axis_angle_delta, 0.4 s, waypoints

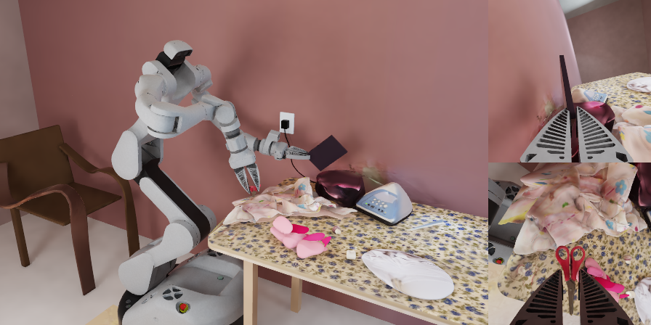R 395 -70 187, 26 18 -95, 87 37 31, 30. L 473 383 195, 99 6 -9, 4 -97 -24, 10. Base. Camera 1073 -1539 887, -41 84 -34, 90 44 0

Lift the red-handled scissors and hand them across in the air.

right position: 4.0 5.6 1.8; rotation: 0.13 -0.81 0.58 16.1; gripper: 2.4
left position: 0.2 -0.7 0.0; rotation: -1.00 -0.04 0.00 28.7; gripper: 0.0
base: 0.0 0.0 0.1
